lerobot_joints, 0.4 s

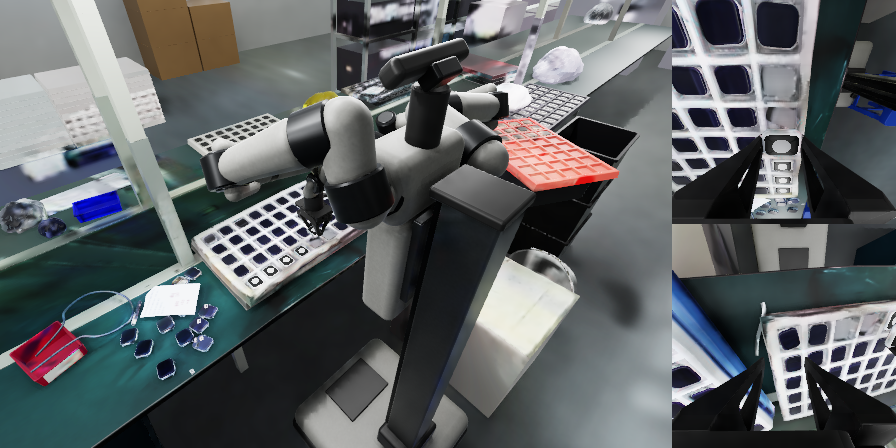R joints -9 83 -21 -131 -44 -52 -54, 312 -214 123, 0 19 -98, 7 98 18, 49. L joints -63 18 -87 -106 40 72 -16, 313 -19 105, 0 0 -100, -100 0 0, 43. Camera -308 476 791, 56 -52 -64, -68 -73 0
{"right_j1.pos": -9.4, "right_j2.pos": 83.0, "right_j3.pos": -20.6, "right_j4.pos": -130.5, "right_j5.pos": -44.4, "right_j6.pos": -52.0, "right_j7.pos": -53.6, "right_grip.pos": 54, "left_j1.pos": -62.6, "left_j2.pos": 18.1, "left_j3.pos": -87.0, "left_j4.pos": -105.8, "left_j5.pos": 39.6, "left_j6.pos": 72.3, "left_j7.pos": -16.4, "left_grip.pos": 48}

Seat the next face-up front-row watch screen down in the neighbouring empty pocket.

{"right_j1.pos": -12.1, "right_j2.pos": 81.1, "right_j3.pos": -23.8, "right_j4.pos": -131.6, "right_j5.pos": -44.5, "right_j6.pos": -49.7, "right_j7.pos": -61.4, "right_grip.pos": 56, "left_j1.pos": -62.4, "left_j2.pos": 16.9, "left_j3.pos": -88.7, "left_j4.pos": -103.4, "left_j5.pos": 41.0, "left_j6.pos": 70.4, "left_j7.pos": -14.6, "left_grip.pos": 0}
